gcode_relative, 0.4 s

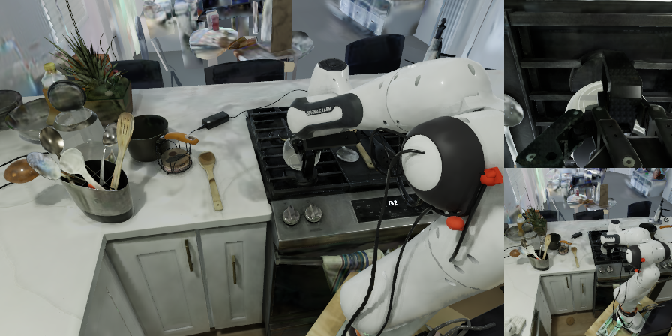R 407 -298 113, 16 -14 -98, 64 76 0, 29. Camera 6 438 756, 50 -58 -65, -75 -66 0

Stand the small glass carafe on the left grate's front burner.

G91 G1 X-0.1 Y-0.5 Z-0.2 A0.0 B0.0 C0.0 S0.0
